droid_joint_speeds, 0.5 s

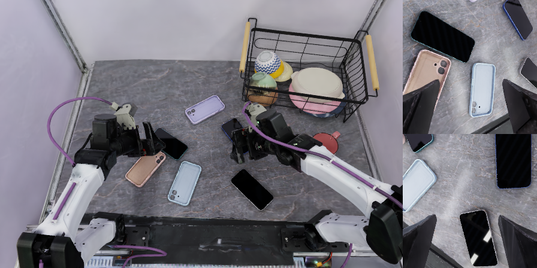R joints 35 71 48 -24 -5 15, 249 -93 143, 50 48 -72, 46 -85 -25, 85. L joints -5 56 37 -22 24 -14, 264 202 154, 64 -48 -60, -21 -86 46, 85. Camera -168 12 973, 50 3 -87, 1 -100 -3

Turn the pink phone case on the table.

[0.18, 0.20, 0.02, -0.37, 0.13, -0.22, 0.00, -0.07, 0.45, 0.27, -0.36, -0.21, 0.53, 0.00]
